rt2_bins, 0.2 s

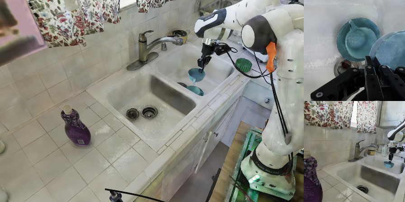R 450 -399 19, 4 23 -97, 21 95 24, 5. Camera 206 568 761, 36 -58 -73, -85 -52 0

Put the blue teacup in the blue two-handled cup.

0 127 125 115 128 128 128 255
